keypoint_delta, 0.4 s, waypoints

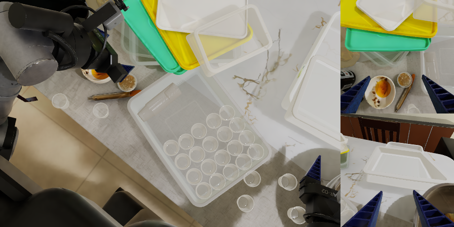R 363 657 35, 36 37 86, 93 -8 -36, 61. L -125 655 306, 44 82 36, 62 2 -79, 103. Camera 821, 0 97 22, 100 0 0

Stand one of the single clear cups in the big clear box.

R504475482438558457435543518
